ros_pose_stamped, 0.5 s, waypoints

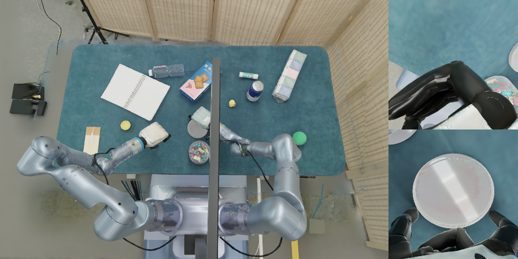R 422 2 11, 0 0 -100, 48 88 0, 94, tips -9 79 130, -23 160 129, -26 79 87, -42 75 79, -59 69 77. L 289 173 132, -14 -10 -99, 59 -81 0, 26, tips 2 91 117, 21 118 144, 30 69 105, 44 68 91, 58 62 77. Camera 23 19 1207, 29 1 -96, 3 -100 0
right_pose: {position: {x: 0.4221, y: 0.0024, z: 0.0113}, orientation: {x: 0.247, y: 0.969, z: -0.002, w: 0.001}}
right_gripper: {position: 0.0936}
right_thumb: {thumb_x: -0.0094, thumb_y: 0.0791, thumb_z: 0.1298}
right_index: {index_x: -0.0227, index_y: 0.1600, index_z: 0.1292}
right_middle: {middle_x: -0.0259, middle_y: 0.0785, middle_z: 0.0867}
right_ring: {ring_x: -0.0416, ring_y: 0.0746, ring_z: 0.0788}
right_little: {little_x: -0.0587, little_y: 0.0686, little_z: 0.0774}
left_pose: {position: {x: 0.2885, y: 0.1734, z: 0.1316}, orientation: {x: 0.948, y: 0.307, z: -0.082, w: 0.028}}
left_gripper: {position: 0.0263}
left_thumb: {thumb_x: 0.0022, thumb_y: 0.0914, thumb_z: 0.1174}
left_index: {index_x: 0.0212, index_y: 0.1182, index_z: 0.1444}
left_middle: {middle_x: 0.0297, middle_y: 0.0689, middle_z: 0.1054}
left_ring: {ring_x: 0.0440, ring_y: 0.0679, ring_z: 0.0909}
left_little: {little_x: 0.0581, little_y: 0.0622, little_z: 0.0767}

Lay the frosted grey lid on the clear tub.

right_pose: {position: {x: 0.4220, y: 0.0025, z: 0.0115}, orientation: {x: 0.248, y: 0.969, z: -0.001, w: 0.003}}
right_gripper: {position: 0.0740}
right_thumb: {thumb_x: -0.0090, thumb_y: 0.0811, thumb_z: 0.1289}
right_index: {index_x: -0.0227, index_y: 0.1595, index_z: 0.1294}
left_pose: {position: {x: 0.2886, y: 0.1732, z: 0.1314}, orientation: {x: 0.948, y: 0.307, z: -0.082, w: 0.027}}
left_gripper: {position: 0.0319}
left_thumb: {thumb_x: 0.0020, thumb_y: 0.0919, thumb_z: 0.1167}
left_index: {index_x: 0.0211, index_y: 0.1176, index_z: 0.1443}
